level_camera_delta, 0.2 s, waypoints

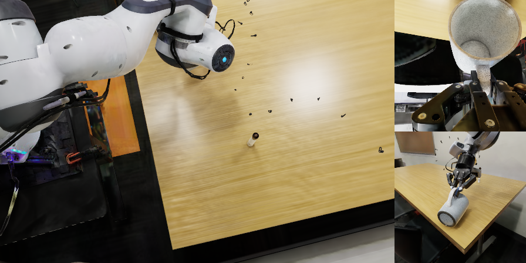R -84 1085 590, -43 62 66, -85 -2 -53, 17. Camera 1193, 0 98 21, 100 0 0

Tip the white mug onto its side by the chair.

R496501499501499499487
